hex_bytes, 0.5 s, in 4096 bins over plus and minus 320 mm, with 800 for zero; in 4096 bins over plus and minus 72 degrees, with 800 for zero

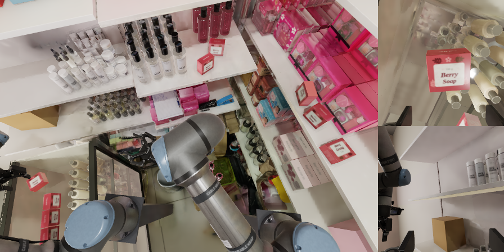R -303 710 245, -91 -23 34, 34 8 94, 88. L -848 830 92, 16 98 -15, 79 -4 61, 87. Camera 937, -4 91 41, 100 5 0

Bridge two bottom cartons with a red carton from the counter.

80080080080080080000E82280C82B8037F87F2000
